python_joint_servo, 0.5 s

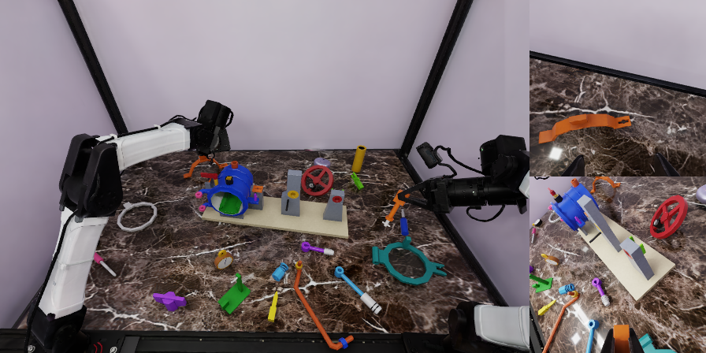R joints -12 66 54 -56 -55 -37, 262 -331 207, 44 73 -52, 64 -66 -39, 9. L joints -31 130 115 -28 -32 -32, 562 170 158, 80 14 -59, 23 -97 8, 54. Camera -173 -25 634, 76 3 -65, 2 -100 -2
right.servo_j([-0.212, 1.149, 0.942, -0.969, -0.967, -0.639])
right.gripper.move(0.009)
left.servo_j([-0.543, 2.267, 1.999, -0.485, -0.564, -0.562])
left.gripper.move(0.054)

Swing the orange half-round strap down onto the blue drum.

right.servo_j([-0.221, 1.137, 0.944, -0.966, -1.018, -0.654])
right.gripper.move(0.000)
left.servo_j([-0.470, 2.381, 2.119, -0.630, -0.612, -0.647])
